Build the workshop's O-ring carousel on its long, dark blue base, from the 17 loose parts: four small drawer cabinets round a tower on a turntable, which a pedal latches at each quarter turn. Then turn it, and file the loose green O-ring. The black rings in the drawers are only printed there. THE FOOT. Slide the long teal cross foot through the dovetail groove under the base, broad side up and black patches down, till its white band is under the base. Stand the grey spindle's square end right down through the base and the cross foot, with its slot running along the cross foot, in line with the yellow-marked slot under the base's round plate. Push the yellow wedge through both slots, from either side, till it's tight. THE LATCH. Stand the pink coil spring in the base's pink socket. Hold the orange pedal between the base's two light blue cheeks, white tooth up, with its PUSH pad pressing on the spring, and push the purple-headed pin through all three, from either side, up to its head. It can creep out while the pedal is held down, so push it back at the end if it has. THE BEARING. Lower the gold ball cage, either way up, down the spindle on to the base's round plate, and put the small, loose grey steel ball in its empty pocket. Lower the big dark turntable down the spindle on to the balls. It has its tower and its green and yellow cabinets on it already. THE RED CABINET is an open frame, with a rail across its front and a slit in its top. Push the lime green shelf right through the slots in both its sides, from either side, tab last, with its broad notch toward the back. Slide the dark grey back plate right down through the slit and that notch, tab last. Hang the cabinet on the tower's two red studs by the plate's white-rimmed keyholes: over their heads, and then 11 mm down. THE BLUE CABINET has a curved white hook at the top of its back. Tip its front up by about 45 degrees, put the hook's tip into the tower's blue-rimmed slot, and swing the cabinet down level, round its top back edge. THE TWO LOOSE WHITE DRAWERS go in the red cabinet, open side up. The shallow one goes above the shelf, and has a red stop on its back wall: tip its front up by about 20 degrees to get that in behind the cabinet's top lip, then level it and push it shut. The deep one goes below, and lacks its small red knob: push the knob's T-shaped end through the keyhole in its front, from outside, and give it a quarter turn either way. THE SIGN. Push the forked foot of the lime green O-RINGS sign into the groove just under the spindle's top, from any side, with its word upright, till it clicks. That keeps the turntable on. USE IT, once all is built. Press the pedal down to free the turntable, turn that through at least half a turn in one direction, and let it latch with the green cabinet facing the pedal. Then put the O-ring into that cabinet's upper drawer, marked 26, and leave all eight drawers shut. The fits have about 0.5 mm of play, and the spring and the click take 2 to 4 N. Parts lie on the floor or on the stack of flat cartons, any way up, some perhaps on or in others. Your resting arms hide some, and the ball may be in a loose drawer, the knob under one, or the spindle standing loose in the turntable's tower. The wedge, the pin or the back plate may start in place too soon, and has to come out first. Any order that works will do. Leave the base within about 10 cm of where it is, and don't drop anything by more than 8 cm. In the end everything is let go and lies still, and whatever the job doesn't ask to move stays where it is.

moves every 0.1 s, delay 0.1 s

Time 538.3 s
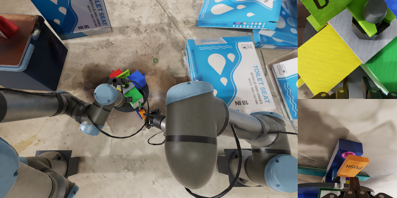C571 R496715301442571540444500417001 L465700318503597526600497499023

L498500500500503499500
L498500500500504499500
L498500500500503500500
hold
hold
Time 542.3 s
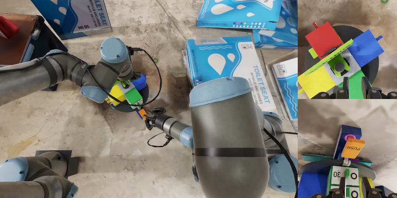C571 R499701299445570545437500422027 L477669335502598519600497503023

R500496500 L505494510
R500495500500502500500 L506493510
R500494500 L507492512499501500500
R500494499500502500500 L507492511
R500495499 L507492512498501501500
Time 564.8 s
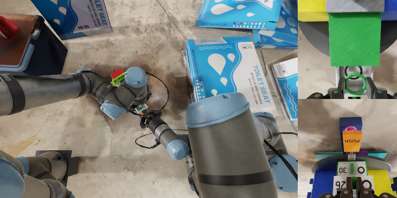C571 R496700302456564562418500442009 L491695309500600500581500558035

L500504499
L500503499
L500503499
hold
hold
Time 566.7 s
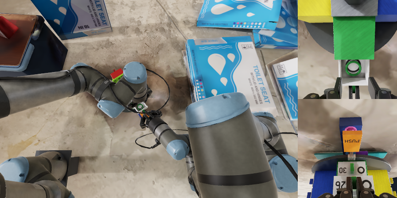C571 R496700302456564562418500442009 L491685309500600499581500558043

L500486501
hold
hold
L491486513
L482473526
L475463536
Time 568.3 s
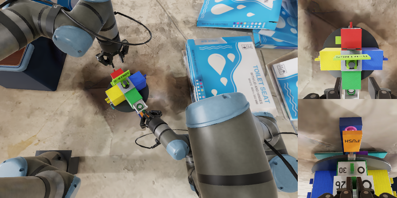C571 R496700302456564562418500442009 L466643344500600500581500558043

L493491509
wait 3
R500500501
R499500501
R499500502
R498500502
R498500503
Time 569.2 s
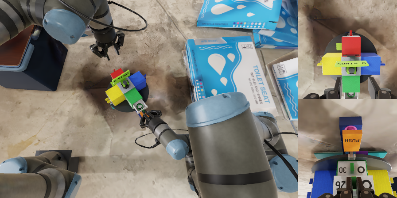C571 R495700302456564562418500442009 L463639348500600500581500558043

R498500503
R499500503
R499500502
R498500502
R498500503
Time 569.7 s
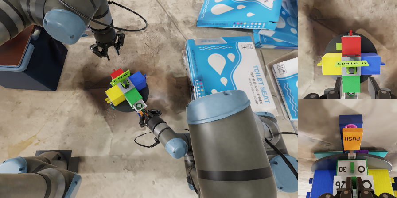C571 R495700303456564562418500442009 L463639348500600500581500558043

R498500502
R499500502
R499500502
R498500503
R498500503
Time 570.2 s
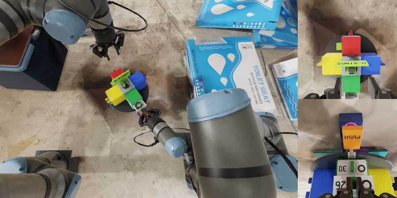C571 R494700304456564562418500442009 L463639348500600500581500558043

R498501503
R499501502
R499501502
R499501502
R498501503
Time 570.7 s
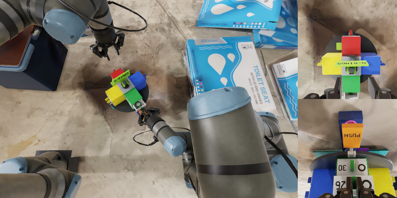C571 R493700305455564562418500442009 L463639348500600500581500558043

R498501503
R499501502
R499501502
R499501502
R499501503
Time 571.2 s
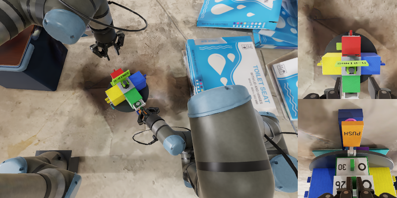C571 R492700306455564562418500442009 L463639348500600500581500558043

R499501502
R499501502
R499501502
R498501503
R498501503
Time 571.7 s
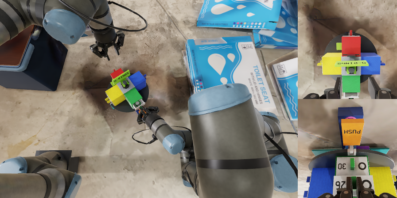C571 R492700307455564562418500442009 L463639348500600500581500558043

R499501503
R499501502
R499501502
R499501502
R499501502
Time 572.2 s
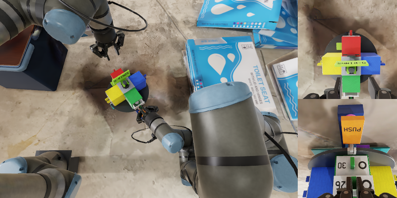C571 R491700308455564562418500442009 L463639348500600500581500558043

R499501503
R499501503
R499501503
R499501502
R498501503
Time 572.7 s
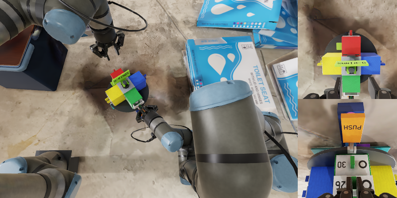C571 R490700309455564562419500442009 L463639348500600500581500558043

R498501503
R499501503
R499501502
R499501502
R499501502
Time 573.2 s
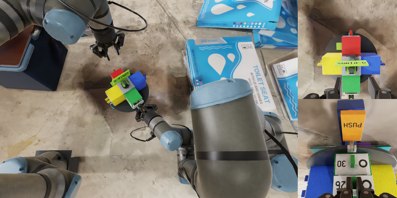C571 R490700310455564562418500442009 L463639348500600500581500558043

R499501502
R499501503
R498501503
R499501503
R499501502
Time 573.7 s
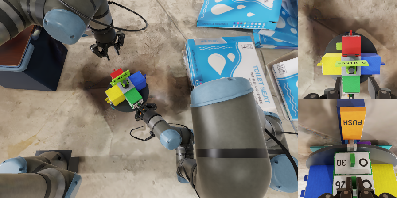C571 R489700311455564562418500442009 L463639348500600500581500558043

R499501502
R498501503
R498501503
R499501503
R499501502
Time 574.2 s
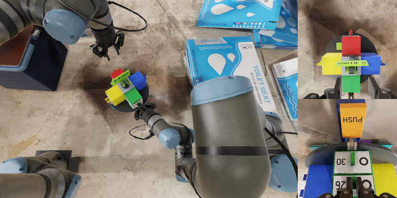C571 R488700312455564562418500442009 L463639348500600500581500558043

hold
hold
hold
hold
R500501500500500500516
R500500500500500500516
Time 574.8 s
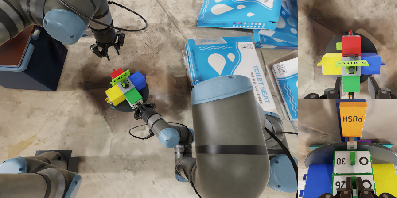C571 R488700312455564562418500442009 L463639348500600500581500558043

R500500500500500500516
R500499500500500500507
R508488489
R516478478
R521469469
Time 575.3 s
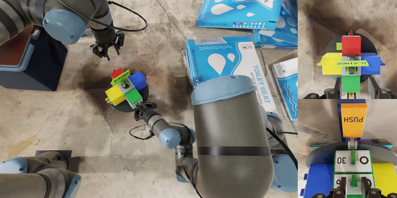C571 R490698311456565562418500442025 L463639348500600500581500558043

R520469470
R512479481
R505491492
hold
hold
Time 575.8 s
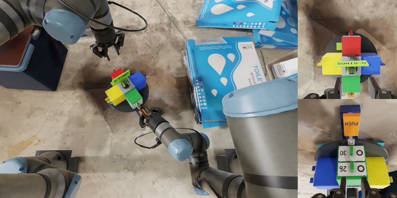C571 R496689302455564562419500442025 L463639348500600500581500558043

hold
hold
hold
hold
hold
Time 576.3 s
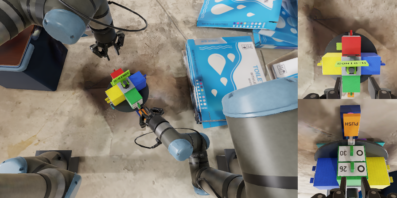C571 R496689302455564562418500442025 L463639348500600500581500558043

hold
hold
hold
hold
hold
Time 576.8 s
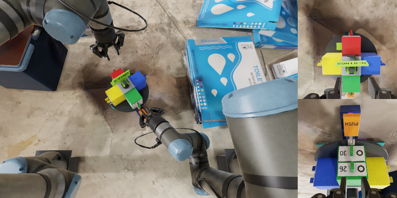C571 R496689302455564562418500442025 L463639348500600500581500558043

done
